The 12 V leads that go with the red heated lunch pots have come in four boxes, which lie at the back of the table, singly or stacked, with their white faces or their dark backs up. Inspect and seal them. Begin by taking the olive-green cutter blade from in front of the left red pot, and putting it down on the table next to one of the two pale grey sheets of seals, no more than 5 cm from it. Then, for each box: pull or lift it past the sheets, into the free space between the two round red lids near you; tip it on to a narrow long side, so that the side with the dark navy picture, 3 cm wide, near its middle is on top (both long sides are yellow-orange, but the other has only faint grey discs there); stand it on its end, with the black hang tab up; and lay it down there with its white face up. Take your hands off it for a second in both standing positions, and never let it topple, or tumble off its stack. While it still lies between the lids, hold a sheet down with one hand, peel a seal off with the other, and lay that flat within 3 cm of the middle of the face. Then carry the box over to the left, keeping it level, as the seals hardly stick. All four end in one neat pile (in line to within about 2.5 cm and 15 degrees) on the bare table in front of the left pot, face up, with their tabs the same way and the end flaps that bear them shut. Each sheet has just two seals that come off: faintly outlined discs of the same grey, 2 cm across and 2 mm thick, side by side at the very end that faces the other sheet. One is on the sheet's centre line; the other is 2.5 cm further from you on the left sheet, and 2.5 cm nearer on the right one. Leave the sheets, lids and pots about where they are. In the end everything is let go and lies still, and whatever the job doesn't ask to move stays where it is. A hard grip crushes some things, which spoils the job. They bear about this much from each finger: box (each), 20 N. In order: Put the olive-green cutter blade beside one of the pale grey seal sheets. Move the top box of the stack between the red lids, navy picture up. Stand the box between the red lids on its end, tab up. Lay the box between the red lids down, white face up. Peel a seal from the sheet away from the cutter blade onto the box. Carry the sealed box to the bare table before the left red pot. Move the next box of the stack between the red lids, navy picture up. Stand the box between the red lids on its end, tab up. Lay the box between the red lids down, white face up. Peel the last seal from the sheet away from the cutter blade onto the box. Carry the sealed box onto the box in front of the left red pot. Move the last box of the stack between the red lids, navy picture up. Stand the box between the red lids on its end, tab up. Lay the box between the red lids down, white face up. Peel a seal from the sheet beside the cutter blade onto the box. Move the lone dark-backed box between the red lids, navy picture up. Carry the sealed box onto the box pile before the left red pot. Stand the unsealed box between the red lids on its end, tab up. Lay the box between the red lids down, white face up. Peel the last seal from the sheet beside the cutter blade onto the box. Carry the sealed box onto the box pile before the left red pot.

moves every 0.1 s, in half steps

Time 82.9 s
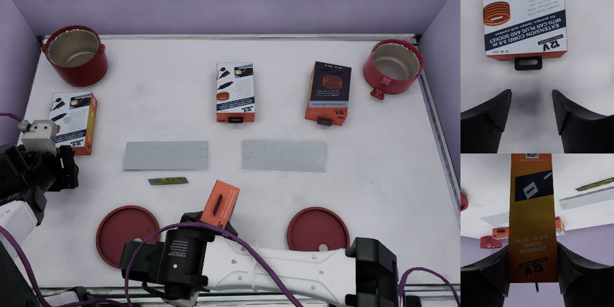C565 R497678293512590542406496535050 L404702336500563578600500500058

R526524506503494481500
R519512507503496486500
R517506506504496488500
R517498506504496488514
R520496505503496486511
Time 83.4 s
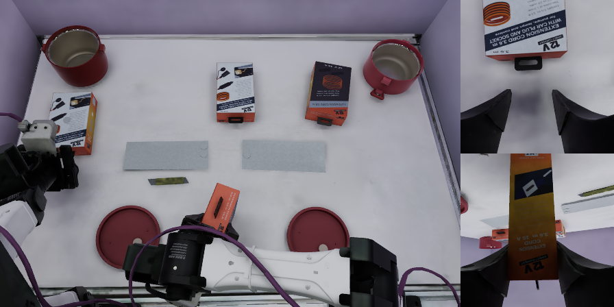C565 R498681293513589543406497534056 L404702336500563578600500500058

R520494505503496486527 L514492494494496495500
R521494504500496487517 L529486488487490491500
R517496502499496488513 L570466468467476477500
R515496501499498488500 L608448449451464464500
R509494487505496491500 L639432429437452452500
